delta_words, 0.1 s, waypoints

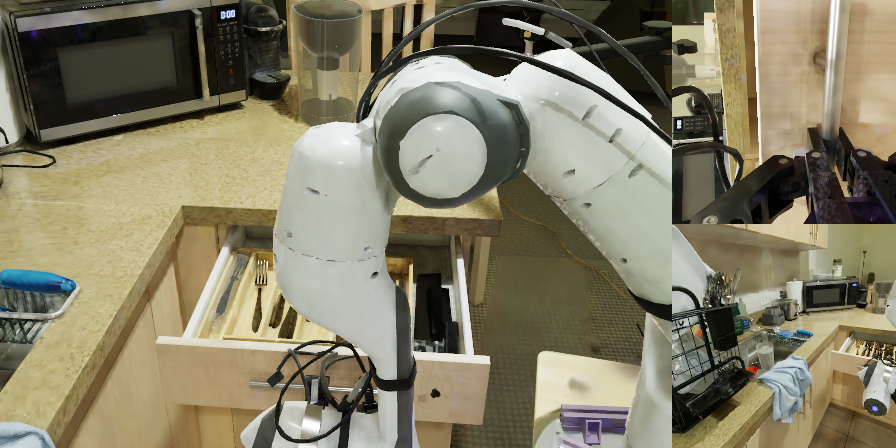R -21 745 832, 10 18 98, 0 98 -18, 13. Camera 646, 0 49 87, 100 0 0

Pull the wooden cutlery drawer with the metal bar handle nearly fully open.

R left 2 up 2 near 16 tipleft 1 close 13
